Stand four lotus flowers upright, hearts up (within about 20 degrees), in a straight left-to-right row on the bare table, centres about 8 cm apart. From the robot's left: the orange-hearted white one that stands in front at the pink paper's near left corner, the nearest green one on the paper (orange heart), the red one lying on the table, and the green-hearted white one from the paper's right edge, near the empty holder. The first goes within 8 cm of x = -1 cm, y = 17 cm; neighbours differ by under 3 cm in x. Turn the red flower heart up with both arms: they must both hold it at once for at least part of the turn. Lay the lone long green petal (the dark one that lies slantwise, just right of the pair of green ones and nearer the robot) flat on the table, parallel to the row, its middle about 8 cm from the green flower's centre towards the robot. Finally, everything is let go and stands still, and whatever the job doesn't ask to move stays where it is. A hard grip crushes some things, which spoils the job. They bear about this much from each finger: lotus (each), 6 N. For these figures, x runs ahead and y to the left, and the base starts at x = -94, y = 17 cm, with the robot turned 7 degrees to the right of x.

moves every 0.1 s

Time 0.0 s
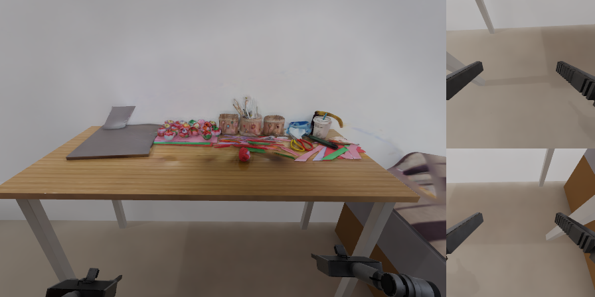C526 R599678384499567574600502499092e602638257 L398691371497566575600505500092e396641242 E500526

R499497497499500500495 L502495500499500500495
R494493493499499500495 L503492498496500499495
R494491493499499500495 L504489499496500499495
R494492492499500501495 L504489499496500500495
R495492492499500500495 L505490498496500500495
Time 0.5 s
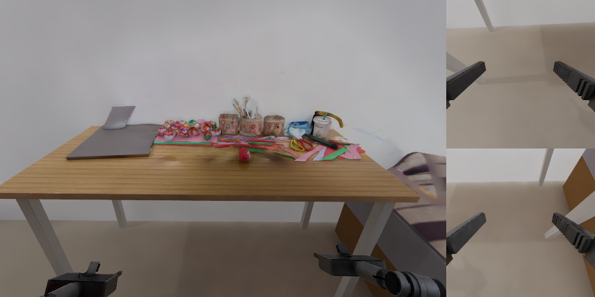C526 R599674382500568573600502499085e602638257 L400685371497570572600504500085e395641246 E500526

R494493492498499500495 L504490499496499499495
R494492493498499500495 L504490499496499499495
R494492493499500501495 L504490499496500499495
R494492493499500501495 L504490498496500500495
R494491493499499500495 L504489499496500500495
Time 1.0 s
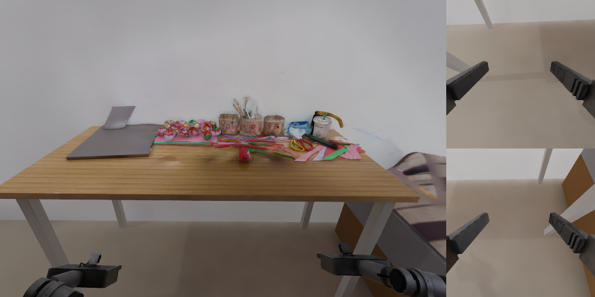C526 R598670378500570571600501499077e602639256 L401678372497574567600504500077e395640252 E500526

R494492492498499500495 L504489499496500499495
R495492492498500500495 L504490499496500499495
R494492493499500500495 L504490499496500500495
R494492493499499500495 L505489499496500500495
R494492492499499501495 L504489499496500499495
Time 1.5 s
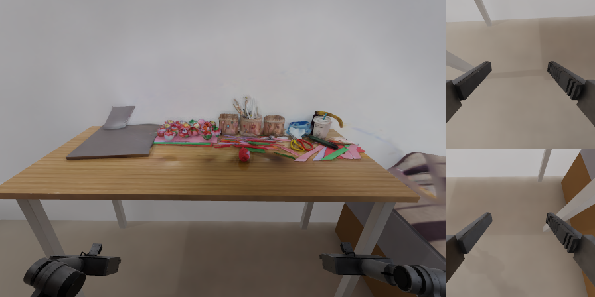C526 R597666375500572569600501499069e602638257 L403671372498578562600504499070e395638260 E500526

R494492492499499501495 L504489499496499499495
R494492493498500500495 L504490498496499499495
R495492493498500500495 L505489499496500499495
R495491493499499500495 L505489499496500500495
R494492492499499500495 L504489499496500500495
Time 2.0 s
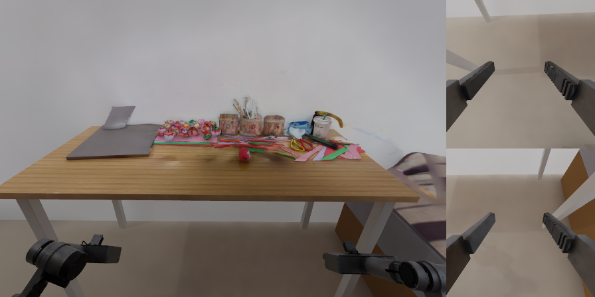C526 R596662371500574567600500499061e602638258 L405664373498582557600503499062e396636269 E500526

R494492492499499500495 L504489499496500499495
R494492492 L504489499496500499495
R495491493499500501500 L505489499496500500500
R495492493498500501500 L504490499496500500500
R494492493 L504490499496500499500
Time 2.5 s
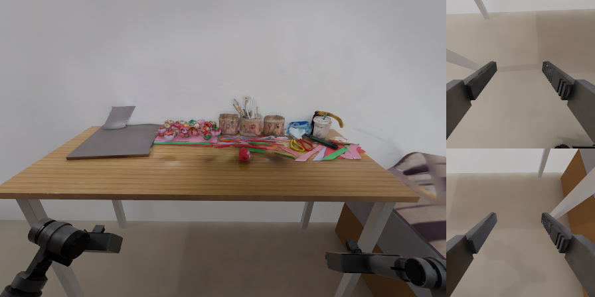C526 R596658368500576565600501499057e602638259 L407657373499585553600502499057e398632277 E500526

R494492493499499500500 L504489499496499499500
R495492492 L505489499496500499500
R495491492498500500500 L505489499496500500500
R494491492 L504489499496500500500
R494491494 L504489499496500499500
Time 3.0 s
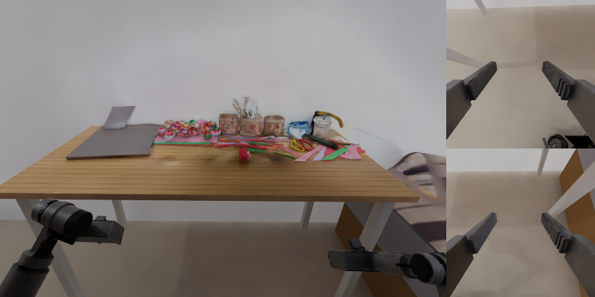C526 R595653364501577564600500498057e602637262 L409650374499588547600502498057e400627286 E500526

R495492493499499500500 L504489498496499499500
R495492493 L504489498496499500500
R495491494498499500500 L504489498496500500500
R495491494 L505488499496500500500
R495490494 L505489499496500499500
